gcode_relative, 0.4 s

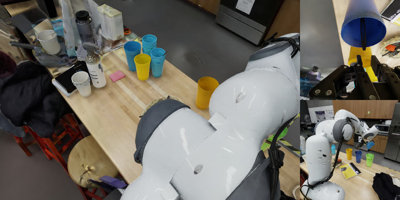R 613 108 208, 6 61 -79, -100 9 -1, 24. Camera -2 -39 821, 43 46 -78, 73 -68 0

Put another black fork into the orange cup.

G91 G1 X-86.1 Y51.1 Z-26.5 A-10.3 B2.4 C-5.4 S23.1
